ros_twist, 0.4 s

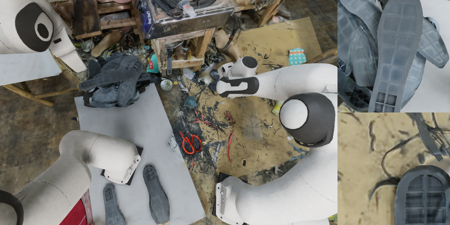R 579 -131 100, 10 8 -99, 78 61 13, 77. L 294 523 445, 0 0 -100, -62 -79 0, 77. Camera 41 66 922, 30 10 -95, 30 -95 0

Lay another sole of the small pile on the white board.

right_twist: {linear: {x: 0.069, y: -0.016, z: -0.022}, angular: {x: 0.00, y: 0.00, z: 0.00}}
right_gripper: {position: 0.078}
left_twist: {linear: {x: 0.000, y: 0.000, z: 0.000}, angular: {x: 0.00, y: 0.00, z: 0.00}}
left_gripper: {position: 0.078}
